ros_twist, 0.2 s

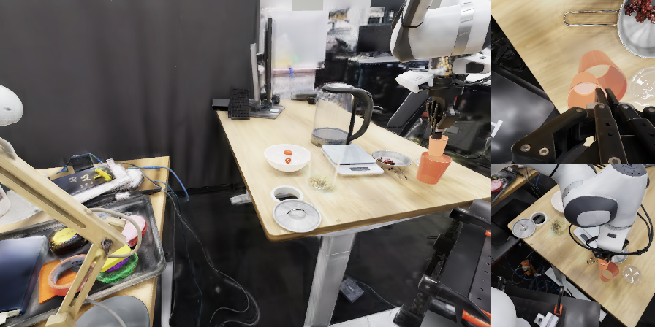R 322 -283 154, -13 -10 -99, 57 -82 1, 5. Camera 216 540 411, 65 -59 -48, -67 -74 -1

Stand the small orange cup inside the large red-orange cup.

twist: {linear: {x: -0.011, y: -0.033, z: -0.007}, angular: {x: -0.01, y: 0.02, z: -0.07}}
gripper: {position: 0.000}
